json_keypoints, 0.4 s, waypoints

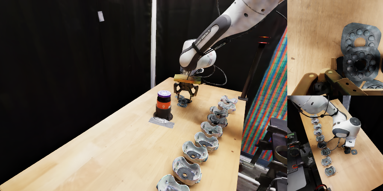R 632 -97 24, -2 1 -100, 96 28 -2, 68. Camera 338 646 442, 57 -68 -46, -77 -64 0
{"arm": {"points": [634.0, -98.3, 143.8, 589.4, -109.5, 24.5, 673.8, -84.5, 23.1]}}

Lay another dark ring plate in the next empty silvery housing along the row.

{"arm": {"points": [638.7, -100.7, 136.9, 596.8, -113.2, 16.9, 680.5, -88.1, 16.9]}}
